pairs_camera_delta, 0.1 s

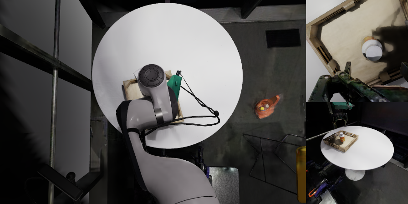R -1 -25 755, 1 14 99, -25 96 -13, 88. Camera 910, 0 -14 -99

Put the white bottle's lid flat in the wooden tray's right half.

position x=+2 y=+10 z=+31 rotation rx=+0.0 ry=+0.0 rz=+0.1
